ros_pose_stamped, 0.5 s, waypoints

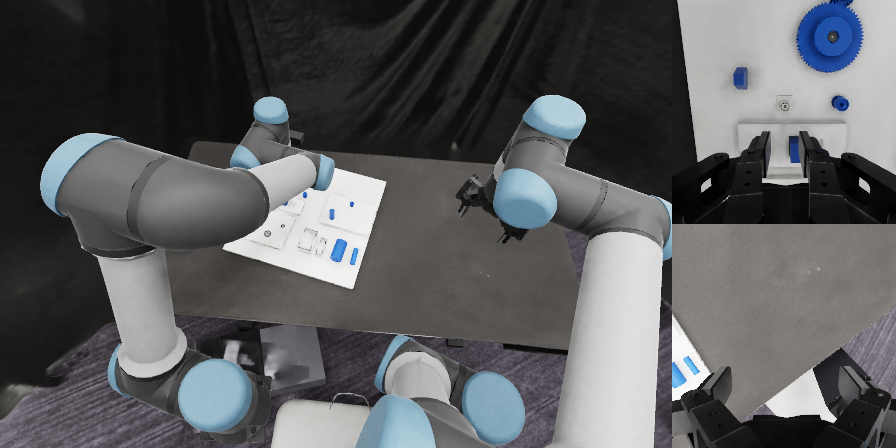R 330 -253 307, -2 1 -100, -66 -75 1, 85. L 584 210 70, 1 0 -100, -27 -96 0, 24. Camera -87 49 963, 52 0 -85, 4 -100 3
right_pose: {position: {x: 0.3298, y: -0.2525, z: 0.3066}, orientation: {x: -0.936, y: 0.353, z: 0.012, w: 0.001}}
right_gripper: {position: 0.0849}
left_pose: {position: {x: 0.5835, y: 0.2096, z: 0.0703}, orientation: {x: 0.991, y: -0.135, z: 0.004, w: 0.001}}
left_gripper: {position: 0.0244}

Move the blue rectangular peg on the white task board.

right_pose: {position: {x: 0.3297, y: -0.2525, z: 0.3066}, orientation: {x: -0.936, y: 0.353, z: 0.012, w: 0.001}}
left_pose: {position: {x: 0.6449, y: 0.2359, z: 0.0619}, orientation: {x: 0.991, y: -0.135, z: 0.004, w: 0.001}}
left_gripper: {position: 0.0242}
